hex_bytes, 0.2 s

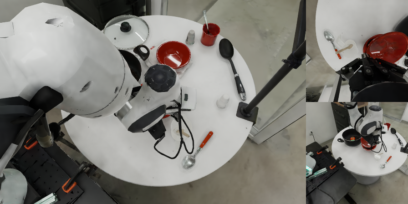R 59 728 333, 13 97 20, -62 -8 78, 4. Camera 871, -1 89 45, 100 1 0

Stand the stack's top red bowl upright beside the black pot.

A987A77937CD81F6CFFFF
